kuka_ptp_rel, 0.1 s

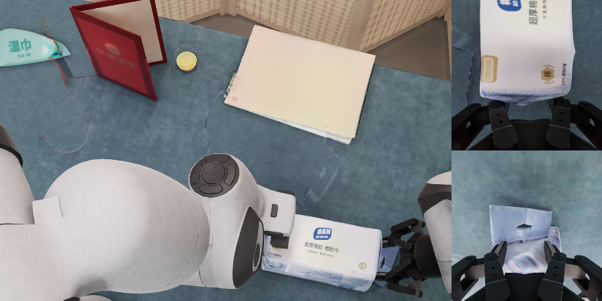R joints -7 -10 -11 -172 46 143 -17, 250 -259 61, -2 49 -87, -100 -4 0, 50. L joints -29 -1 -27 -164 -63 171 48, 241 -27 64, 2 -25 -97, -100 -5 0, 50. Camera 21 -9 1005, 37 9 -92, 22 -97 0

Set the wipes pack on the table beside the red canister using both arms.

R: PTP_REL {A1 -1.85, A2 -2.42, A3 -0.34, A4 0.02, A5 -4.11, A6 -1.97, A7 2.51}
R: GRIP(49.8)
L: PTP_REL {A1 0.74, A2 -3.57, A3 0.26, A4 -1.49, A5 3.52, A6 -2.44, A7 -3.05}
L: GRIP(50.2)
